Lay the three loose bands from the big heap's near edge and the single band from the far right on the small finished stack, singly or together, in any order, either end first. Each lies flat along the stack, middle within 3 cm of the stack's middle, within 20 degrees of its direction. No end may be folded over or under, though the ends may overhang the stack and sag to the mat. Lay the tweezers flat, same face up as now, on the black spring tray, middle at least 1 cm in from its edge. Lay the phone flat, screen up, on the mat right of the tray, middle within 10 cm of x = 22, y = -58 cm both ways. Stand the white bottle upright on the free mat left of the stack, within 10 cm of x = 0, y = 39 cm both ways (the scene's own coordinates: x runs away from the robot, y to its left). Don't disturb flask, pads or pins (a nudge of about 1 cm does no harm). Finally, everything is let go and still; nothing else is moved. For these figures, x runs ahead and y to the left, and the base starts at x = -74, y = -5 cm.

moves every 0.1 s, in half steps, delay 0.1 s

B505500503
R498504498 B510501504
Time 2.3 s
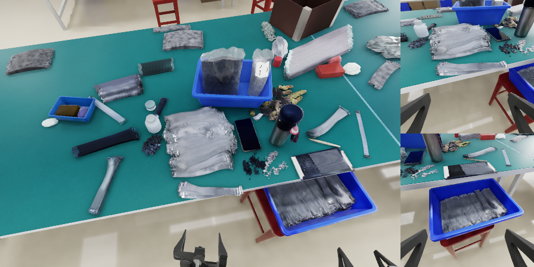C557 R607680255506541591600500493099e609687138 L493674267508534594600502491100e473687151

R498504498 B515501505
R498504498 B519501505
R498504498 B520501506
B521502506
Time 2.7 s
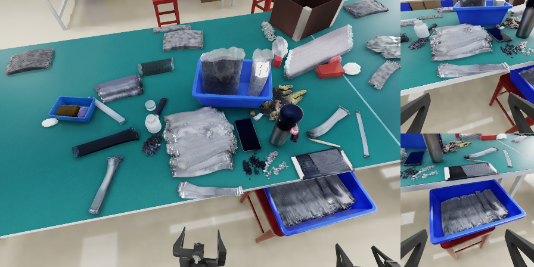C557 R606680258505541591600500494099e609687142 L493674269507534594600502492100e473687153

B521502506
B521502506
B521502506
B521502506
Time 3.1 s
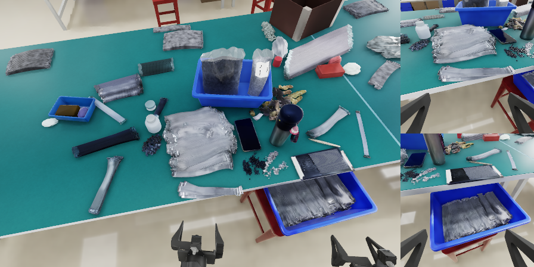C557 R605680264504541591600500495099e609687147 L491674274506534594600502493100e473687158

B521502506
B521502506
B521502506
B521502506
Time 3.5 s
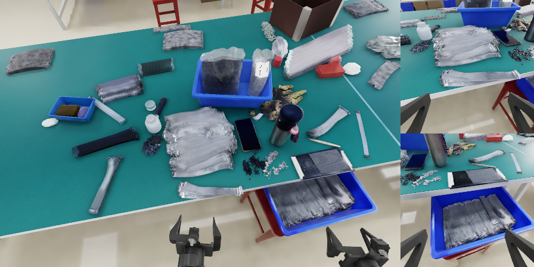C557 R603680270503541591600500496099e609687153 L489674278505534594600502494100e472687162

B521502506
B521501506
B521501505
B521501505
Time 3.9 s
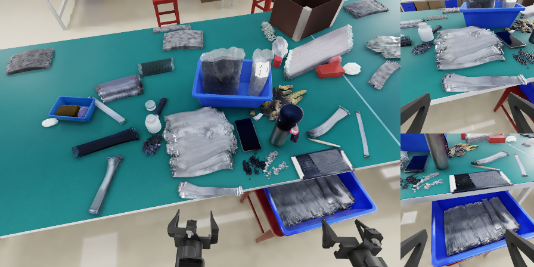C557 R601680276502541591600500498099e609687159 L487674283503534594600502495100e472687166

B521502506
B521502506
B521502506
B521502506
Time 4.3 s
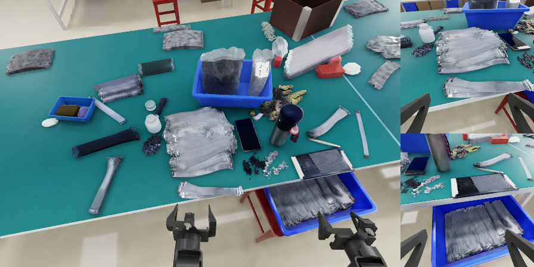C557 R600680282501541591600500499099e609687165 L486674287502534594600502497100e472687171

B521502506
B520502506
B520502506
B520502506
